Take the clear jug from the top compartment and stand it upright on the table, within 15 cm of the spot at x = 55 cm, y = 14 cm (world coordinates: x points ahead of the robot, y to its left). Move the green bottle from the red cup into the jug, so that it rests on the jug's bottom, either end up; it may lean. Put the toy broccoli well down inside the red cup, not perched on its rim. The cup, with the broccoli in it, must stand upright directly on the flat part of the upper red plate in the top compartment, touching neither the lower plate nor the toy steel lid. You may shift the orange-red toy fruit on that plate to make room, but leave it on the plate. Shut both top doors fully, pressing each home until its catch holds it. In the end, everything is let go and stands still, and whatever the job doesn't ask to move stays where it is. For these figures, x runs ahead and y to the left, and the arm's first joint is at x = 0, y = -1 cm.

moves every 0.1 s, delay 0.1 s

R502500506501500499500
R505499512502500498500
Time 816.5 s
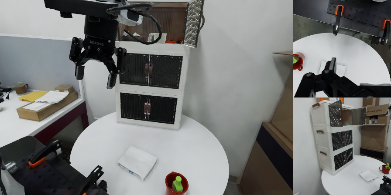C523 R464537339483598487406488531087e401436262

R512499529505500494500
R518498544508500491500
R525496563511500488500
R530494576513500486500
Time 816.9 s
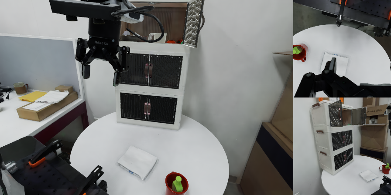C523 R468537346490599493405493529087e402435263

R533494584513501485500
R535494588514501485500
R536494589514502485500
R536493590514502486500
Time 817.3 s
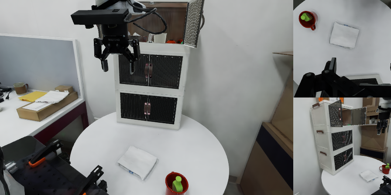C523 R477535370507599509404505528087e408431272

R536490590515503486500
R536487590515504486500
R536483589516506487500
R536480589516507487500
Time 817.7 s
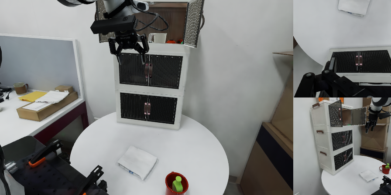C523 R488531398524593527407514533087e415428288

R536476588517508488500
R536472587518509489500
R535469585518511491500
R534467583518512492500
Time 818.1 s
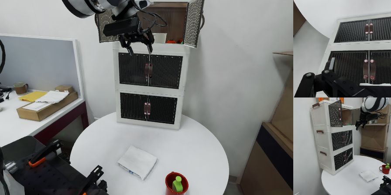C523 R495524420536584540411518542087e421428300

R532465579519512494500
R530464577519512495500
R529461575520513496500
R528458575520513496500
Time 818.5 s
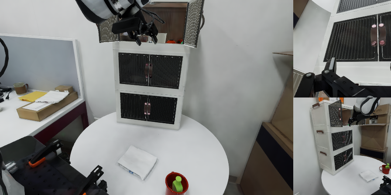C523 R503512444548572550419514558087e428431313

R526455578521514497500
R526453580522514497500
R525457574520513497500
R525462568517512496500
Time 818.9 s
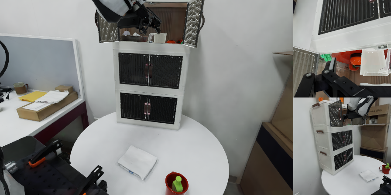C523 R508500461555561557427503568087e433435323

R521471553512510496500
R517478540509508497500
R513486526506505497500
R510490515503503498500
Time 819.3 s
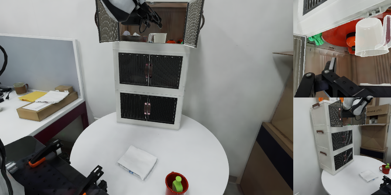C523 R512493475561553559433495574087e436440332

R508493508502502498500
R506494504501502498500
R505495503
R504496503
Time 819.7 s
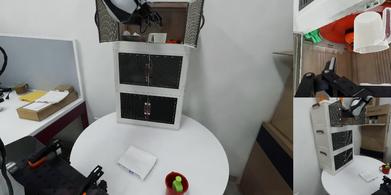C523 R513492477562551559434494575087e436441334

R503497503
R502498502
R501499501
hold
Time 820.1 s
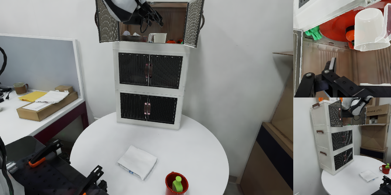C523 R514491478564550559435494576087e436441335

hold
hold
hold
R504503503500500500487
R508505506500500500487
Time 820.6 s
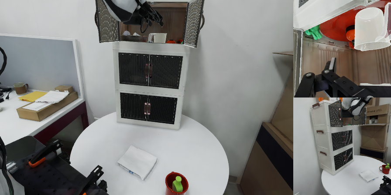C523 R514491478564550558435495576086e436442335

R518511515500500500462
R526516522500500500471
R529519526500500500462
R529520527500499501472
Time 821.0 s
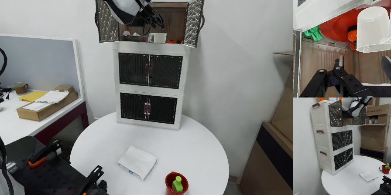C523 R518494481565550558436495576059e438445339

R526518525500499501481
R522515523500498501491
R518511519
R515508517
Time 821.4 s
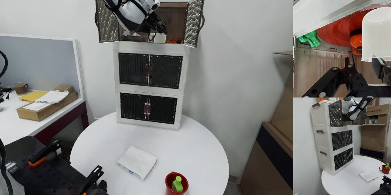C523 R525500487565550557437496577035e442452345

R510504512
R506501509
R503500506501498501465
R501499504501498501465
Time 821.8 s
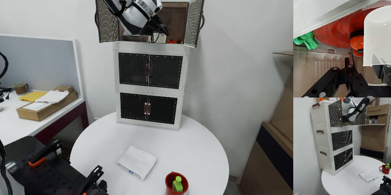C523 R528502490566550557437496577034e445456348

R501499502500498502468
R500499502500498502478
R500500501500498501488
R501501501500498501492
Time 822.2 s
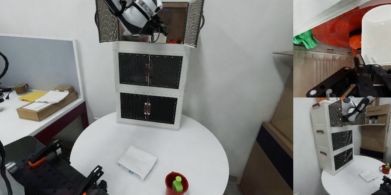C523 R528501490565550557436495577008e445456349

R500501501500499501492
R500500501500499501492
hold
hold
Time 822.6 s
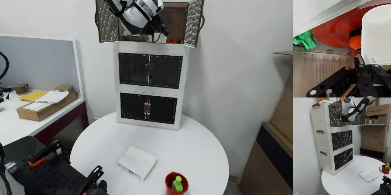C523 R529501490564551558435495576008e446456348

hold
hold
R500495499502500498492
R500489498503500496492
R498480491505501494492
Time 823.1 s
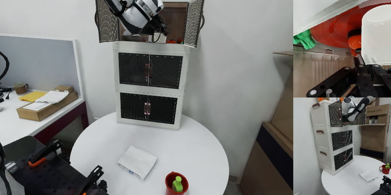C523 R528501491563550559434494575008e445456348

R496472483506502493492
R488467467504503495492
R482465451502503497492
R476471430499502501492
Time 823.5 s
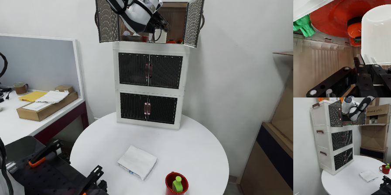C523 R528494489566543562434495575008e443453346

R473478413498502504492
R472490401496502507492
R470500394494502508492
R473516401493503509492
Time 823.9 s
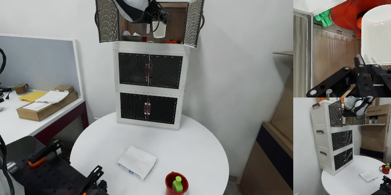C523 R524486472566544561434495575008e437441333

R477529410493503509492
R488549425493505511492
R498563438492506512492
R509577456492507512492
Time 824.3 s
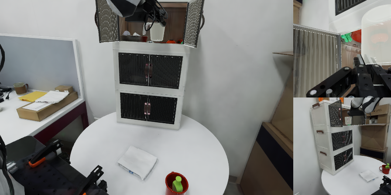C523 R520493451564553555437495578008e432433319

R516584470493508512492
R521588482494509511492
R525590489495510511492
R522591493496512510492
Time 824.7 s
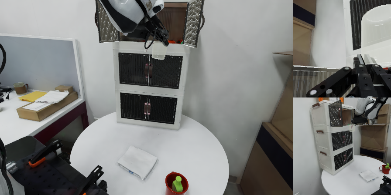C523 R525517442561564546443496582008e435435323

R520589496497514509492
R510588498498516506492
R502587498498517504492
R490584496499519500492
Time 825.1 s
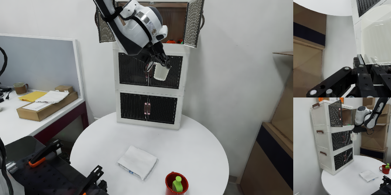C523 R529545440559573535455495589008e440443335

R482581494498521497492
R473575492499522494492
R467570492500523492492
R461564490501523489492
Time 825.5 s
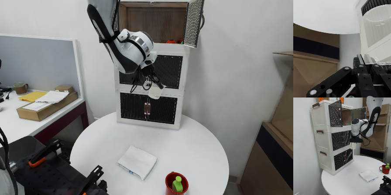C523 R520573438563575520472497596008e437454349

R458560489501523488492
R455556488501523487492
R454554488502523486492
R452555488502524486493
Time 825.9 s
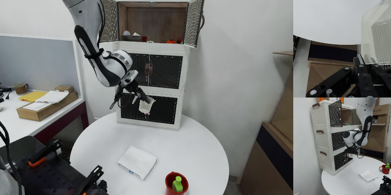C523 R504594436572570505493500600008e426464361

R451555488502524486493
R450556489502524486493
R451556490502523486493
R455554492502522486493
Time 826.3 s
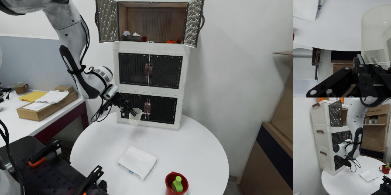C523 R485613431577562487517501599008e416479369

R459552494502521486493
R473545497502516488493
R485540501502512490493e481562507
R498528503503507492493e485549503
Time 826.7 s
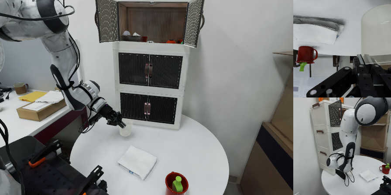C523 R470631428578557472534500594007e408497374

R506518504503505492493
R510503505502502492493
R509497506502502494493
R509497504502501495493
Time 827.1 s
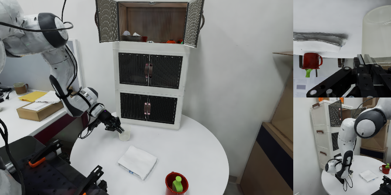C523 R468638428578554469538498592008e405507375

R509497503502501496493
R508497501502501496493
R508497501501501496493
R507497500501501496493
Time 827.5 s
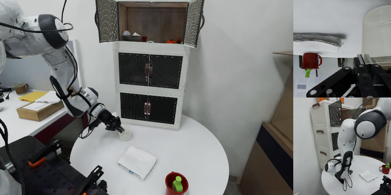C523 R469638429579554469538497592008e405508375

R505497500501500497493
R502497499
R500497499
R500497499
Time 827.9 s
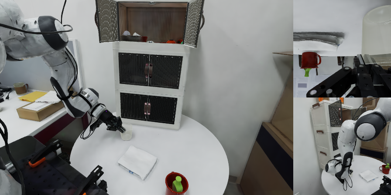C523 R470638429580552469539495592008e405510375

R500497499
R500497499
R500497499
R500497499
R500497499
R500497499
R500497499
R500497499500500500521
R500497499500500500521
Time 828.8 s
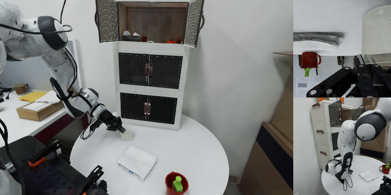C523 R470638429580552469539495592008e405510375

R499497499500500500519
R499497500500500500510
R499498501
R499498501
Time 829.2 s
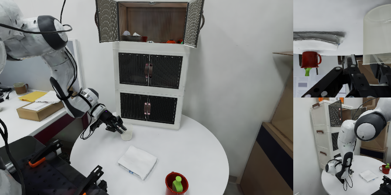C523 R470638428580551469539495592028e405509375

hold
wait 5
R500494500
R500488500
R502475496500501501500
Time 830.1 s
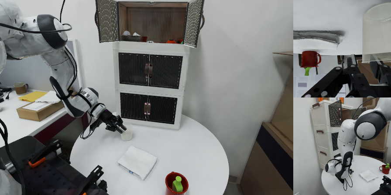C523 R470637429580551469539495592028e404508375

R505463492
R513461480502502504500e494450494
R520463469503502506500e496444491
R530473452504503510505
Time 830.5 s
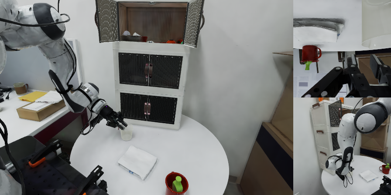C523 R473629427580552469539494592028e405500374

R536481437505505513505
R541485427506506515507
R543486424507506516500e522448485
R544486424507506517506e525453484
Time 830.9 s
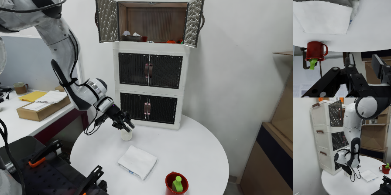C523 R485623411573560469543494590035e407485372

R543484426507506517500
R542484429507505517506
R542484432507504517500
R544484434508504516506e545469481
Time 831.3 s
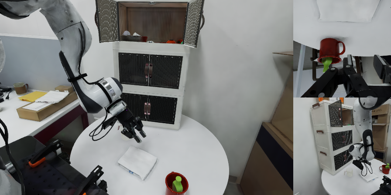C523 R501620384560573468551496586044e418474367

R545483436508504516500e551472478
R546483438508504515506
R547483439508503515500
R545484447508502513505
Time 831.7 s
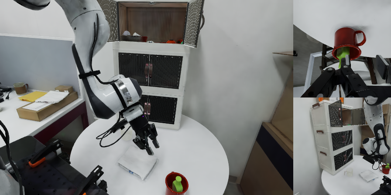C523 R515617362546583469557499582050e433467361

R543484454507502512500
R533485469506501509500
R524488483505500506500
R514491497504498503500e516490482
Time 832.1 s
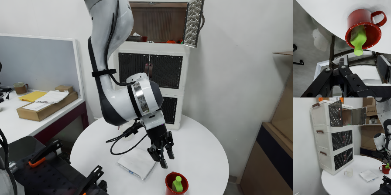C523 R524614348537588471560501580051e447462353

R508494505503498502500
R505497508502498501500
R506498507
R508497504
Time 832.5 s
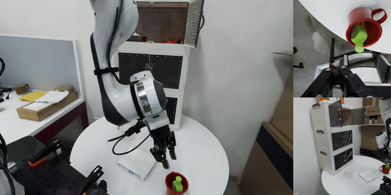C523 R525613348535590473560501580051e450460349

R509496503
R509496503
R508497503
R505499503
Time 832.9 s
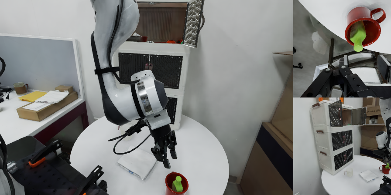C523 R526612348535590474559501581051e451460349

R503501502
R500502502
R500502501
hold
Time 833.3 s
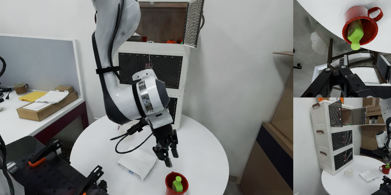C523 R527612349535590475559500581051e451459348

hold
hold
hold
hold
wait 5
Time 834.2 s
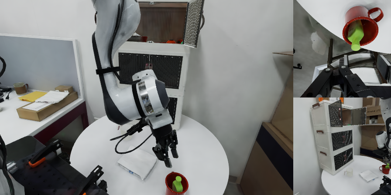C523 R527612349535590474559500581051e451460348

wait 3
R502507498
R504514496
R510531492
R516545488
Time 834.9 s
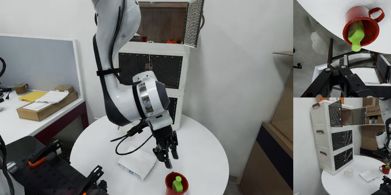C523 R527614348535590474559501581051e452462350

R519550487
R519550487
R516542492
R513534496
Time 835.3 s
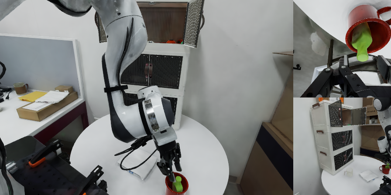C523 R531626344535590473558501581051e457474355

R509521500
R506512503
R503505504502501500460
R501502504502501500460
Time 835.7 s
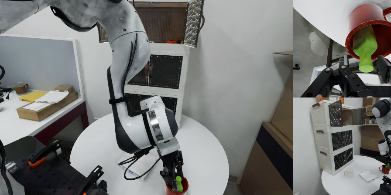C523 R534633342536590473558502582049e459482357

R499501503502501500460
R498501502502502500463
R498501501502501500472
R497501500501501501477
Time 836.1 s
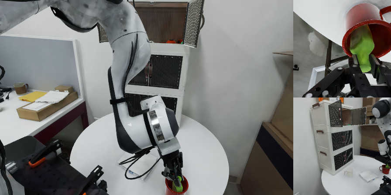C523 R535633343536590474558500581023e459482357

R497502498500500501478
R497502498500500501478
R497502498
R497501498
R497501499
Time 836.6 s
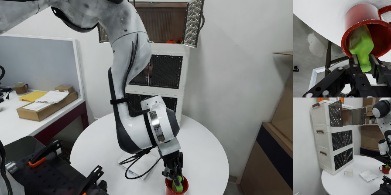C523 R535633343536590475559499581022e460482357

R497501499
R497494499
R497487499
R497467499
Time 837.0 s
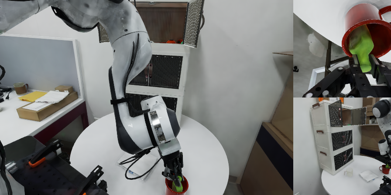C523 R535633343535590475558500581022e460481356

R498447500
R500426501
R500413502e476418457
R493417507e471422457
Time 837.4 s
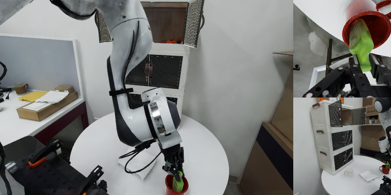C523 R535623343536590474559500581022e459472352

R485426511
R472447525
R461465540
R450481557
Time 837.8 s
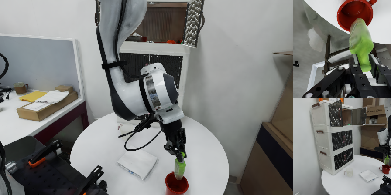C523 R534605348536590476558499581022e453455343

R445490568
R444494573
R446495574
R450494575499503499490
